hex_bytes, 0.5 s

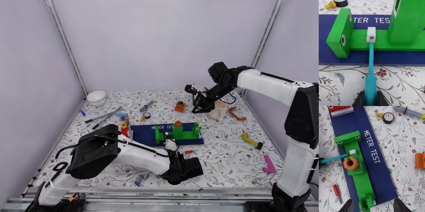R 161 471 546, -60 79 16, 25 0 97, 48. L 35 628 404, -5 53 85, 100 0 5, 13. Camera 660, -1 64 77, 100 2 0

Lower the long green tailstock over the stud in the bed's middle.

7FE8028057FE80C7FE7438137F5828800800800FFF
